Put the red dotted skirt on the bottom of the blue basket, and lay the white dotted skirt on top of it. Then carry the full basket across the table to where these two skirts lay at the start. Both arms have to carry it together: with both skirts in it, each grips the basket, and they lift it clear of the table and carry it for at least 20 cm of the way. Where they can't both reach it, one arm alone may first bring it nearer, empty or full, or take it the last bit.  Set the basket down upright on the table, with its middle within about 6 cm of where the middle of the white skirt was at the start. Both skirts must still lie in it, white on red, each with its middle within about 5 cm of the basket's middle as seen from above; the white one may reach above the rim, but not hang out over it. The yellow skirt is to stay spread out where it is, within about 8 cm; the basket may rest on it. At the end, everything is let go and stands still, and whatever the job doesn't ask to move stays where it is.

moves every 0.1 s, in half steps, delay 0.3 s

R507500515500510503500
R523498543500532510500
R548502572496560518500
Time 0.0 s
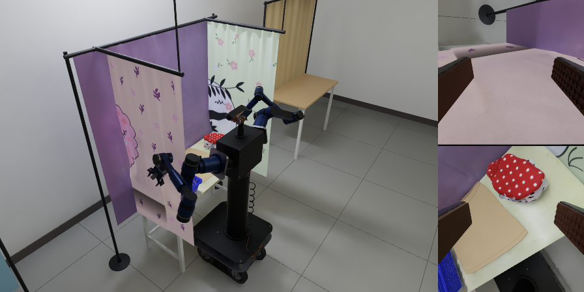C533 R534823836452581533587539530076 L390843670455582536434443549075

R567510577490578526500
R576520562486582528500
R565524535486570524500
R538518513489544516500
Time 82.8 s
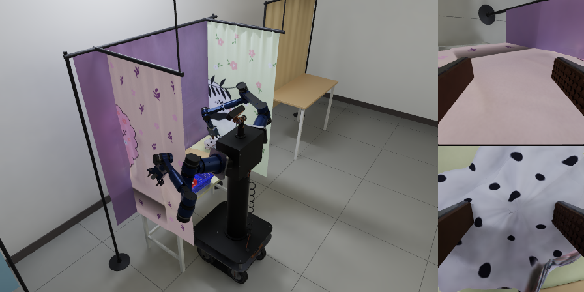C533 R498889870526589537581500441074 L390843670455582536434443549075

hold
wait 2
R500500500500500500460
R500500500502500499460
R498500501500500500460
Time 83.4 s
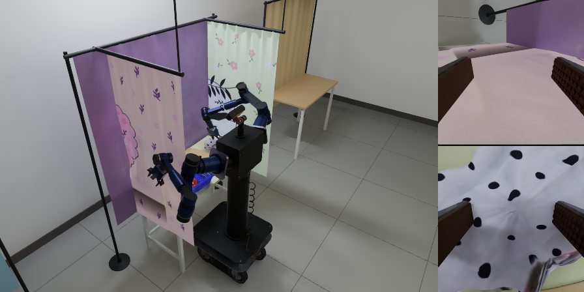C533 R498890870526589537581500441074 L390843670455582536434443549075

R499504496500500500460
R500500500500500500466
R500500500500500500481
R496514488496498501491
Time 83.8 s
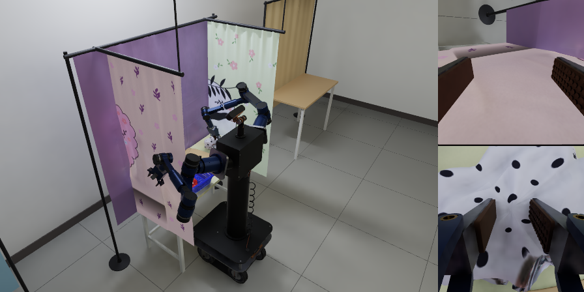C533 R498887871527589537581500441026 L390843670455582536434443549075

R499500496500500500491
R495516481496498501491
R498506491
hold
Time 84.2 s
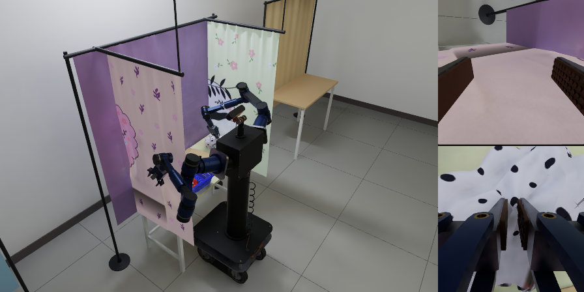C533 R498886873527588538580501440009 L390843670455582536434443549075

hold
hold
hold
hold
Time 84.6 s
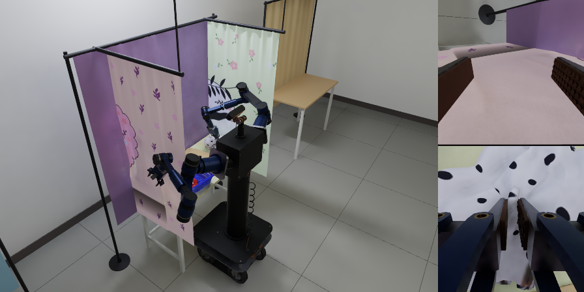C533 R498887872527589538580501441009 L390843670455582536434443549075

hold
R493490498497496500491
R471462489493488501491
R447424480489478499491
R427388471486468501491
R418366460482462503491
R420354453481458505491
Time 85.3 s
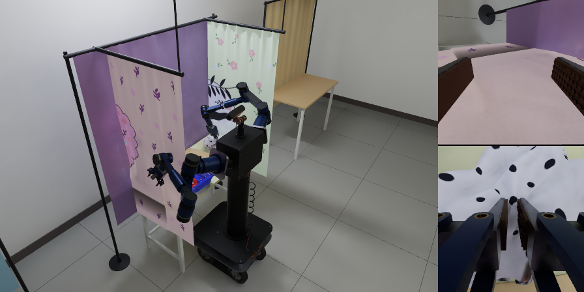C533 R494882869525590535585497447009 L390843670455582536434443549075

R428354447481458505491
R442366449485460504491
R458392456489468506491
R476432473494480505491
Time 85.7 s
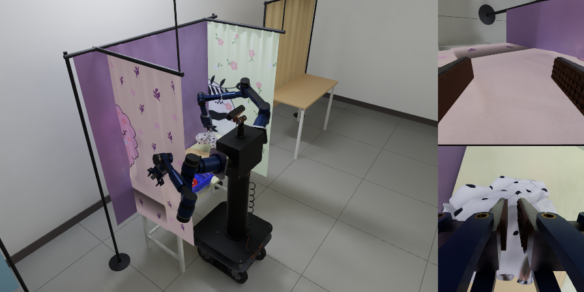C533 R479855860515595528596492475009 L390843670455582536434443549075

R491472489498492501491
R498494497
hold
hold
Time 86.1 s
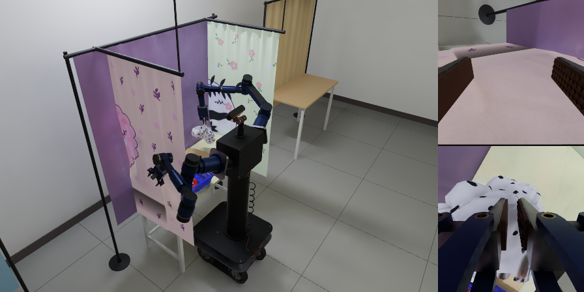C533 R471836852507597523600494495009 L390843670455582536434443549075

hold
hold
hold
hold
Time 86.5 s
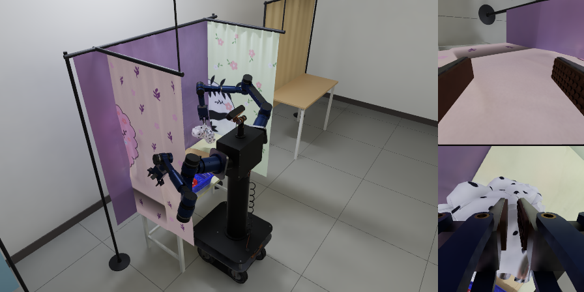C533 R471836852507597523600494495009 L390843670455582536434443549075

R491500489500494503491
R464496457499476506491
R431490411497452510491
R407486364498430514491
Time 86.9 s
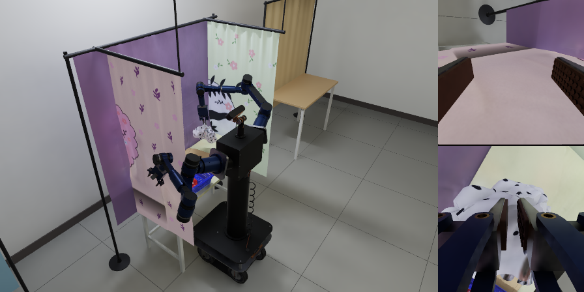C533 R471836852507597523600494495009 L390843670455582536434443549075

R402482325499414516491
R411480293502404516491
R426482271505400516491
R452484262506400518491
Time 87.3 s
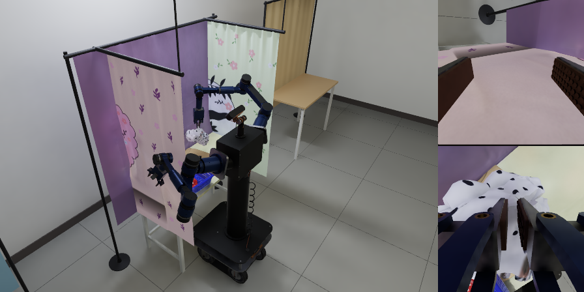C533 R457834835493597522596501528009 L390843670455582536434443549075

R477488268508404517491
R501494289509414515491
R516500321508428514491
R521502367507446509491
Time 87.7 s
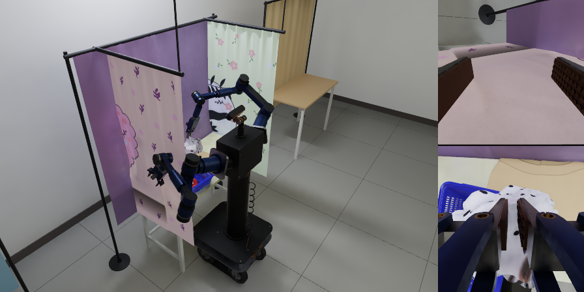C533 R440830782465594507542509590009 L390843670455582536434443549075

R516502422504470505491
R507502469501490502491
R504500495
hold
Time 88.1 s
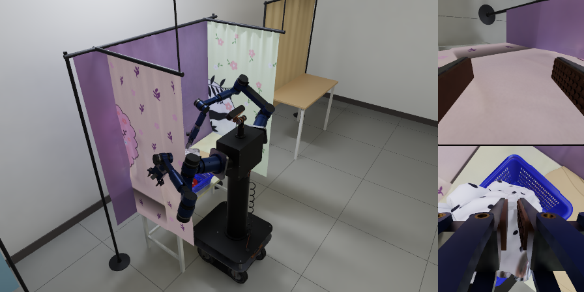C533 R442830749458590493496506600009 L390843670455582536434443549075

hold
hold
hold
hold
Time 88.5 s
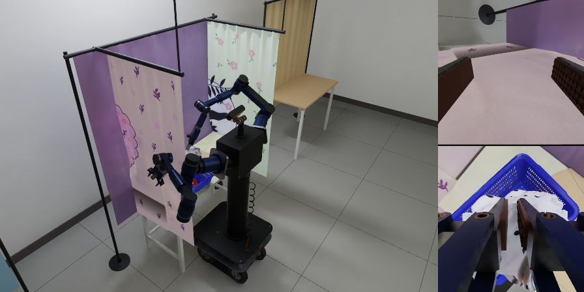C533 R443830746458590492493505600009 L390843670455582536434443549075

hold
hold
hold
hold
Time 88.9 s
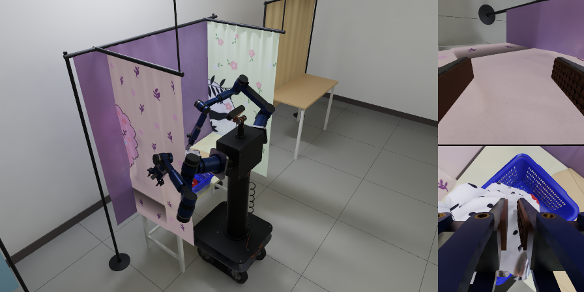C533 R443830746457590492493505600009 L390843670455582536434443549075

hold
hold
R496520501
R485568504
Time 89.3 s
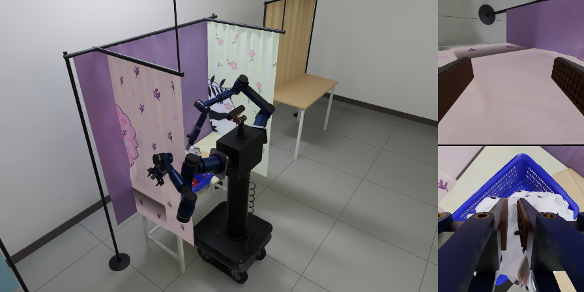C533 R443830746457590492493505600009 L390843670455582536434443549075

R478624502502502499491
R485658491
R502664476
R510638470499498498491
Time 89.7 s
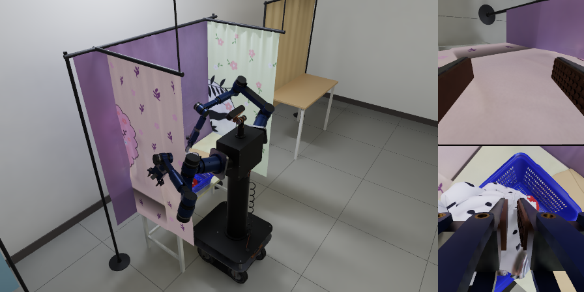C533 R440839747457590493493504600009 L390843670455582536434443549075

R513588475
R509536488
R502508496
R500502500
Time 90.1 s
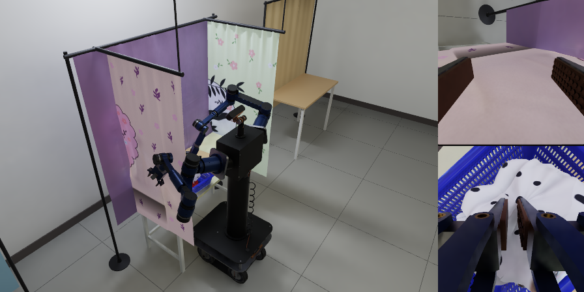C533 R440868743457590493493504600009 L390843670455582536434443549075

hold
hold
hold
hold
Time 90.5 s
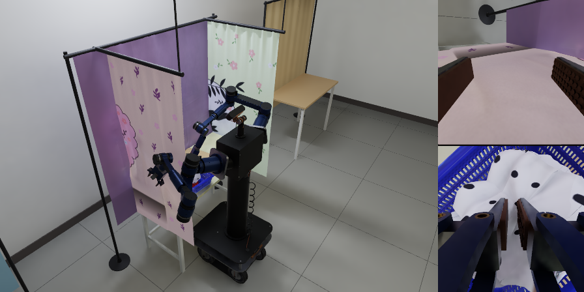C533 R440871742457590493492504600009 L390843670455582536434443549075

hold
R500500500500498500537
R500500500500498500537
R502500499500500500531
R500500500500500500512
hold
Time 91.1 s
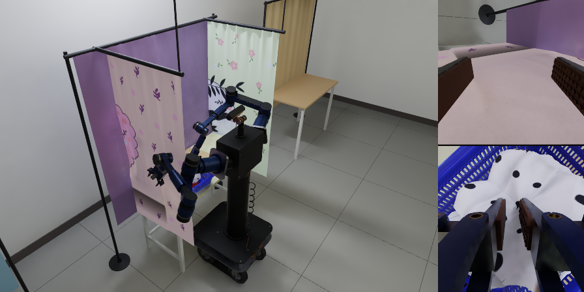C533 R440871742457590493492504600024 L390843670455582536434443549075

hold
hold
hold
hold
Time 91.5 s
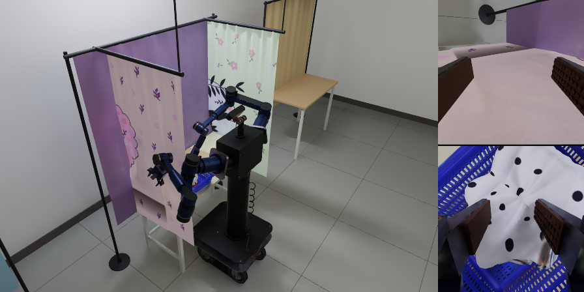C533 R440871742457590493492504600044 L390843670455582536434443549075

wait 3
R501496504499502498500
R503486520500506490500
R508474537499512483500
R512456541497514477500
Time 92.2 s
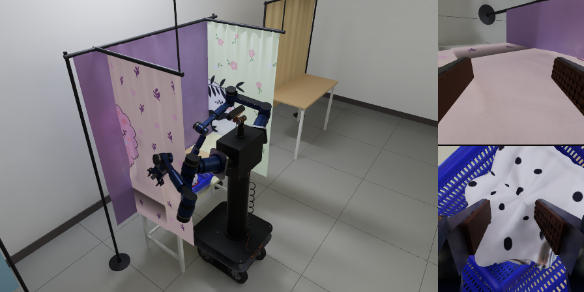C533 R440871742457590493492504600044 L390843670455582536434443549075

R519442534492514473500
R520430522488512474500
R520428510487508477500
R516436501487504483500
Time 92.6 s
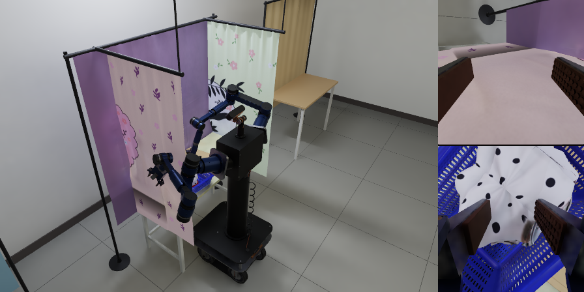C533 R444865748471596493501507600044 L390843670455582536434443549075

R509458498490502490500
R501482502
hold
hold
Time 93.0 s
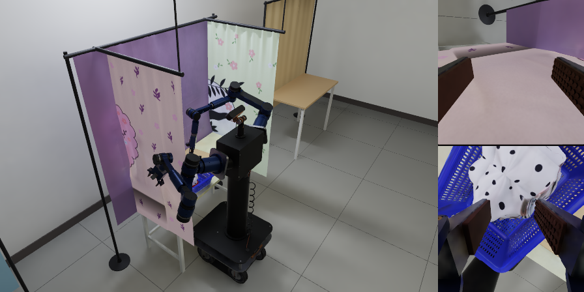C533 R448852750486598486507516599044 L390843670455582536434443549075

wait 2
R500500500508458507507
R500500500513418513507
R502500499513410513505
R500500500513408513500
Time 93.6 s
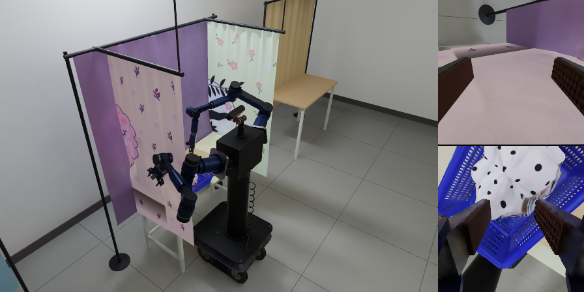C533 R448850750487598485501515599045 L390843670455582536434443549075

R500500500512408516500
R500500500512408516500
R500500500513408513500
R500500500513410513500
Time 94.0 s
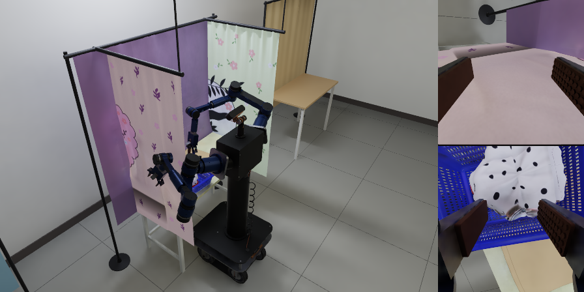C533 R448850750487598485436503576050 L390843670455582536434443549075

R500500500514410515500
R500500500514408515500
R500500500511408514500
R500500500511410514500
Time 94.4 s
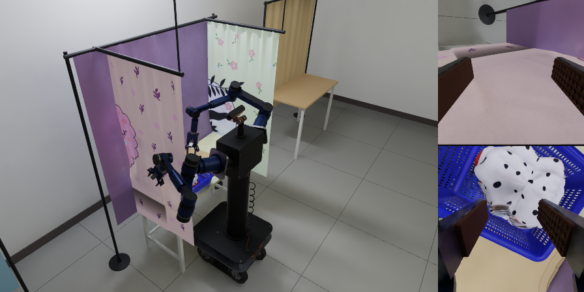C533 R448850751487598485402489515050 L390843670455582536434443549075

R500502500513410513500
R500500500514408515500
R500500500514408515500
R500500500513410513500
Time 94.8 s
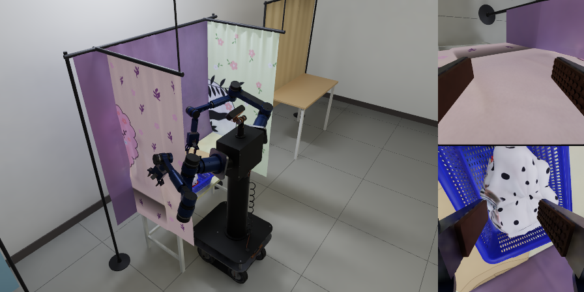C533 R448850751486598485419480445050 L390843670455582536434443549075

R499500498506450508500
R500500500501490502500
hold
hold
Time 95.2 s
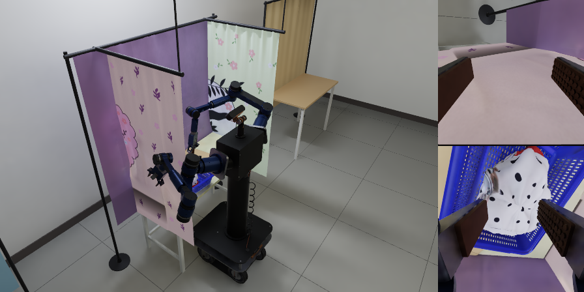C533 R448850751487598485471482406050 L390843670455582536434443549075

R504508505495502496500
R516528521482506483500
R529550544467508467500
R533562563452514461500
R533568575442520461500
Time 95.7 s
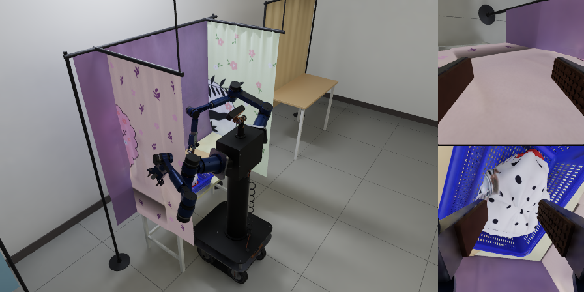C533 R450851751490598482472480406050 L390843670455582536434443549075

R532566587441522467500
R527562588447524478500
R520550578459522486500
R514532555475516494500
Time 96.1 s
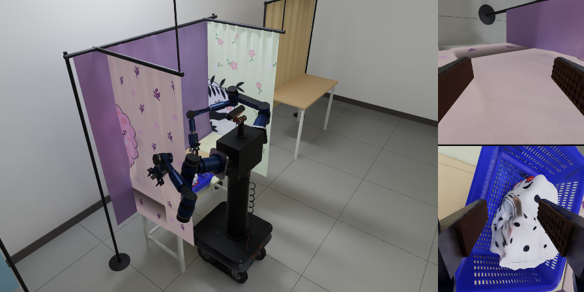C533 R456862761509588453459460418050 L390843670455582536434443549075

R507516522490506497500
R502504506
hold
hold
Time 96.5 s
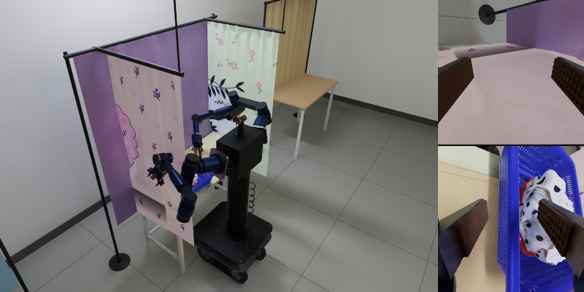C533 R461872777509568427443444440050 L390843670455582536434443549075

hold
R505530474
R514582423
R523590409
R516544449
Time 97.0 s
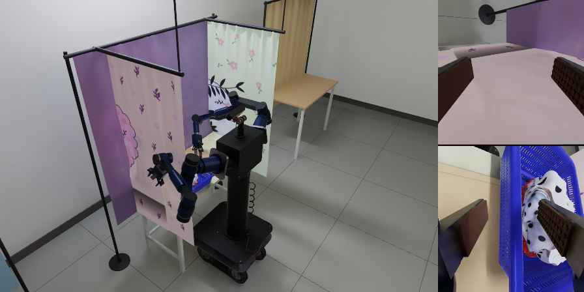C533 R460873777509568427443443441050 L390843670455582536434443549075

R505508491
R501500502
hold
hold
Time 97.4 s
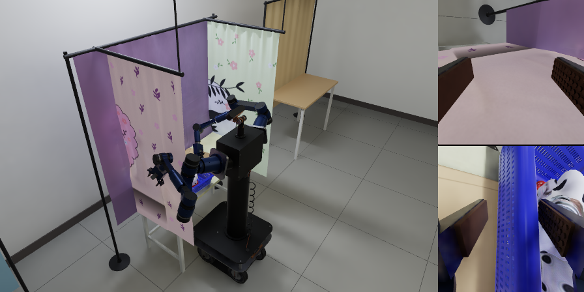C533 R464886764510567427444443440050 L390843670455582536434443549075

hold
hold
R500500500500500500460
R500500500500500500460
R500500500500500500460
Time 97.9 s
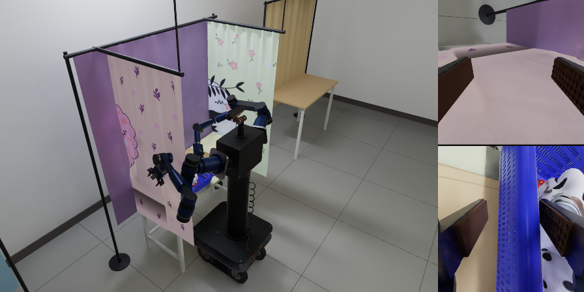C533 R463886764510567427443443440050 L390843670455582536434443549075

R500502500500500500480
R500502500500500500483
R500500500500500500483
R500500500500500500483
